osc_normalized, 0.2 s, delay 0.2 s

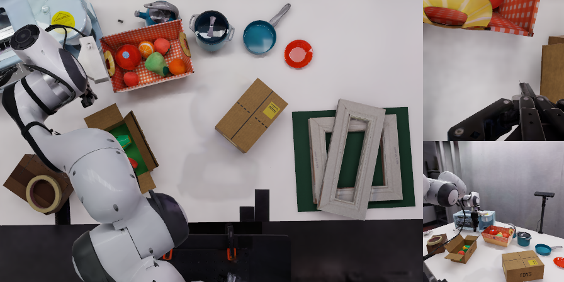R 634 326 111, -20 -10 -98, -89 -39 22, 0. Camera 441 -23 1165, 6 -2 -100, 0 -100 2

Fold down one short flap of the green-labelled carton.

[0.000, 0.000, 0.005, -0.006, 0.003, -0.003, 1.00]
